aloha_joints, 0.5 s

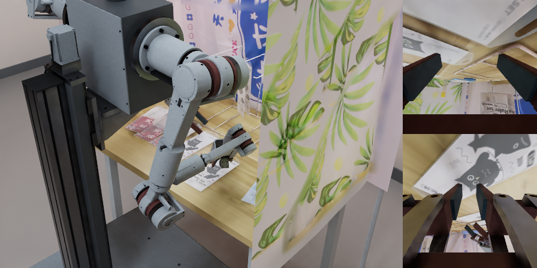R joints 80 -102 -87 -107 21 83 115, 299 -87 23, 26 52 -81, -86 52 5, 21. L joints -75 -94 108 -115 -28 68 -136, 427 125 16, 35 -66 -66, 84 54 -9, 78. Camera -716 -1126 1104, 56 62 -55, 74 -67 0
[-1.300, -1.638, 1.889, -2.004, -0.485, 1.188, -2.376, 1.00, 1.396, -1.787, -1.515, -1.864, 0.372, 1.450, 2.008, 0.27]

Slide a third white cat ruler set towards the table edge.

[-1.300, -1.638, 1.889, -2.004, -0.485, 1.188, -2.376, 1.00, 1.234, -1.742, -1.686, -1.924, 0.344, 1.291, 2.152, 0.28]
